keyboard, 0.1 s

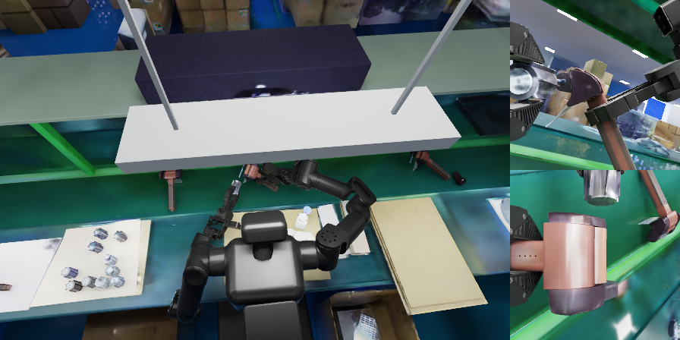R -1 1168 686, -64 69 34, 33 -16 93, 30. L -120 1150 597, 32 -15 93, 32 95 4, 45. Camera 1347, -1 85 53, 100 1 0

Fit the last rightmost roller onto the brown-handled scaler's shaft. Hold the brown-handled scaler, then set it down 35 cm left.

R> x30 L> d1 r1 x45
